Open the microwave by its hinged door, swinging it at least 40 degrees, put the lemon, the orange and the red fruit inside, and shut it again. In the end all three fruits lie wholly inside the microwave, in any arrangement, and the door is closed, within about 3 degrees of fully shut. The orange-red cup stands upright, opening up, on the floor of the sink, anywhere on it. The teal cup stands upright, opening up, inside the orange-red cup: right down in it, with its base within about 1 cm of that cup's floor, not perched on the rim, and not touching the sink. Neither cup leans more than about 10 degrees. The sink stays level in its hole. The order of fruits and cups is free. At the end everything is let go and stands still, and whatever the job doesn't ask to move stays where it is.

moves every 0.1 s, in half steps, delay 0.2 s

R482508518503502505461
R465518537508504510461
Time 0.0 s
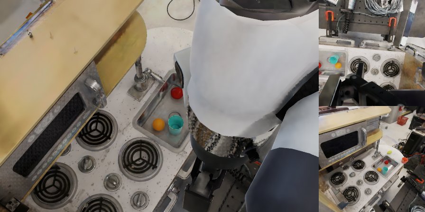C566 R519625277506599490455494411088e621535231

R454528551510504512463
R454528551510504512473
R452524551511504515482
R470516534508502510492
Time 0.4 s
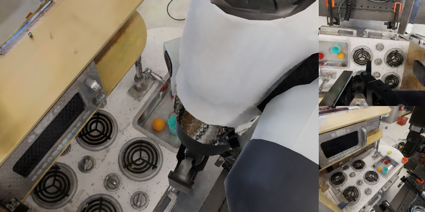C566 R511629286498600496453495412057e617534233

R470520532507502508500
R462520543508504510500
R451528557511504515500
R465522537508502510500
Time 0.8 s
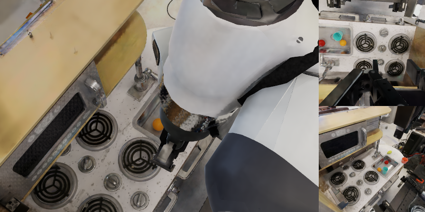C566 R503632294490599502452496413048e612533236

R468516534508502510500
R462516543508504510500
R451528555510506512500
R465522539507504508500
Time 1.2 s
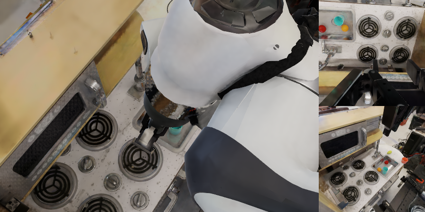C566 R495636302481598508450498413048e605532240

R466516535508502510500
R462516543510504512500
R451528555511504515500
R465524539508502508500
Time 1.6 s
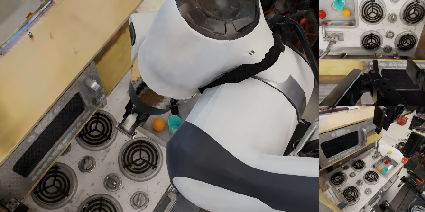C566 R487640311474595514448499415048e597533245

R466520533507502508500
R463524537507504508500
R453538545506504510500
R464532535505502505500
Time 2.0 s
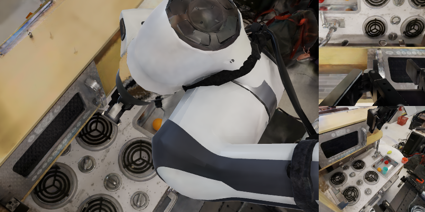C566 R480645319468593520446500416048e589534251

R474522523
R482520517502500500500
R480528516
R482524515502502502500
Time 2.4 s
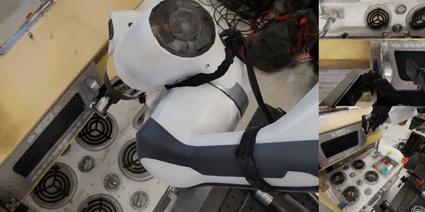C566 R474651324466591522446500416048e580537256

R485514511
R490510508
R490512508
R490512508
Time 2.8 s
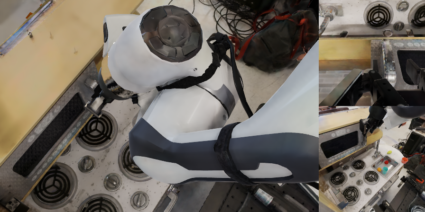C566 R471655326465591523445500416048e576539259

R490510508
R490510508
R495506505502500502460
R497502503502500502460
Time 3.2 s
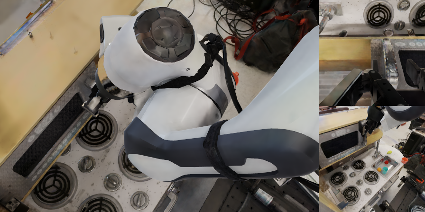C566 R469657328465591523445500417048e574540260

R502500500500500500460
R502500500500500498464
R502498500500500500474
R502498502500500500478
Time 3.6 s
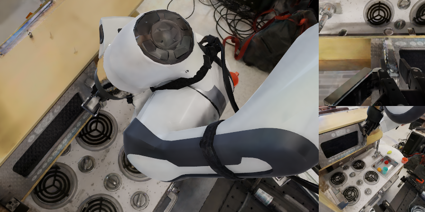C566 R469658328465591523445500416023e573541261

R500498502500500500478
R502498502500500500478
R520498484497510495490
R538498465492520490490
R554500448491528486490
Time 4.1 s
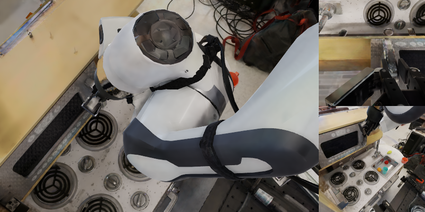C566 R469658327466591523443500418023e575540260

R553500446491528486490
R535500463494520490490
R533500460492520490490
R537500453490524490490
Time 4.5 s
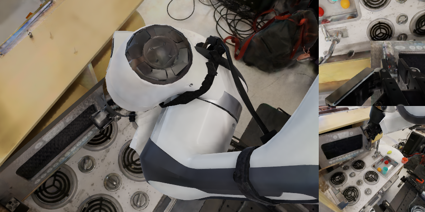C566 R479658317478595522429500430023e580537255

R534500456492520490490
R530502455492518492490
R532502450488524491490
R531502452490522492490
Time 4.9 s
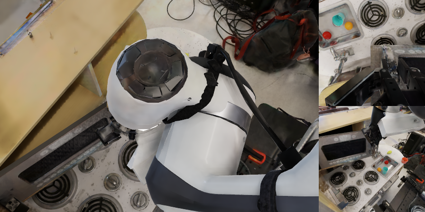C566 R484658309486597518420500440023e584535251

R527502451490520492490
R527502444487524493490
R526502448488520491490
R521502449489518494490
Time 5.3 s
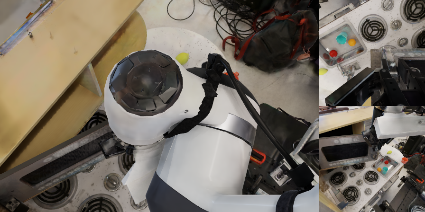C566 R489658297494599511410499456023e587534249

R521504443487524493490
R520504447489520494490
R515504450489518495490
R513504450487520495490
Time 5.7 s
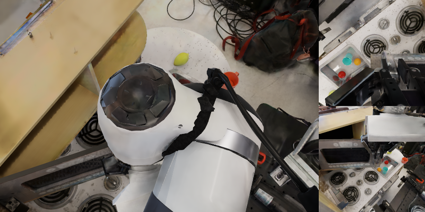C566 R492658287498600504405499469023e590534247

R514504444487520495490
R511504468493510496490
R510506474495508497490
R508506471495510497490
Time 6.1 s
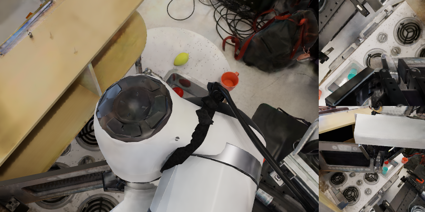C566 R493657279499600497402499480022e591533245

R509506469493510496490
R508506475495508497490
R509506479495506497490
R509506479495506497490
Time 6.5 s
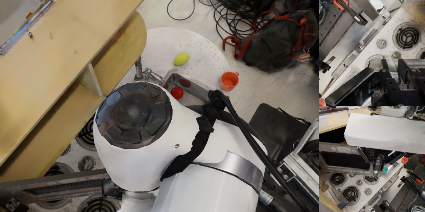C566 R493657274499600493401499487022e592533245

R509506479495506497490
R509506479497506497490
R510506482497506495490
R511506488499502496528
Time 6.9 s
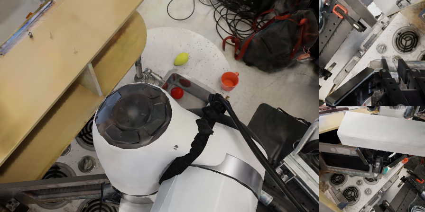C566 R493657271499600491400499491022e592533245

R510506494498500498528
R509506496498500498528
R502502498500500500520
R500502498500500500510
